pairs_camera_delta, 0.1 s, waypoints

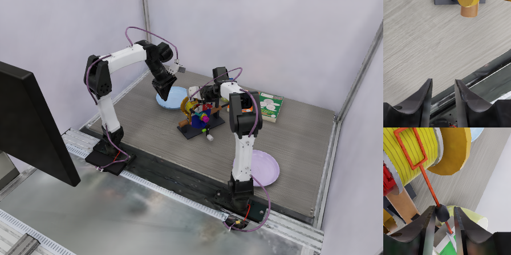R 66 -146 1363, -53 8 84, -14 -99 1, 18. L -123 -142 1323, 40 67 62, 53 38 -76, 19. Camera 1006, 0 -73 -69

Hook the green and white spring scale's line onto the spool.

R: position x=-1 y=+0 z=-1 rotation rx=-0.8 ry=-1.4 rz=+0.8 grip=-1 | L: position x=+0 y=+1 z=+0 rotation rx=+0.3 ry=+0.1 rz=-0.3 grip=-1
